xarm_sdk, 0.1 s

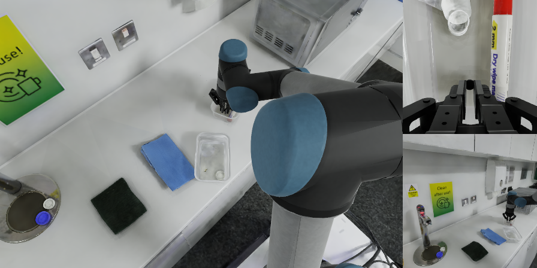R 586 -183 33, 0 0 -100, -90 -43 0, 8. Camera 229 211 832, 37 -29 -88, -63 -78 -1
arm.set_servo_cartesian([586.4, -182.9, 33.4, -179.8, -0.1, -64.4])
arm.set_gripper_position(78)

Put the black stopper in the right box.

arm.set_servo_cartesian([584.8, -181.8, 28.3, -179.9, 0.0, -64.3])
arm.set_gripper_position(1)
